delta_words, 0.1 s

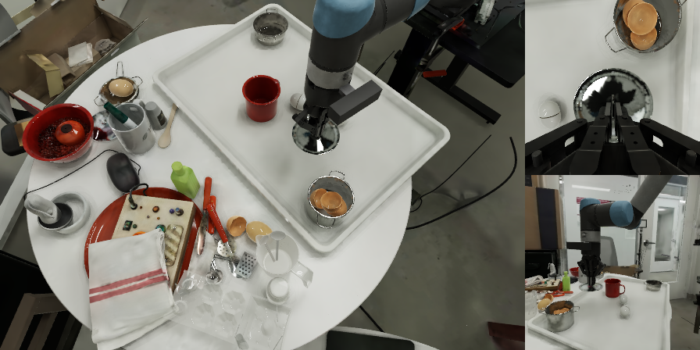R 106 595 413, 0 100 -1, -81 0 -59, 4. Camera 739, -1 89 45, 100 1 0

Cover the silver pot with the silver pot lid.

R right 16 down 3 near 72 tipaway 0 close 4
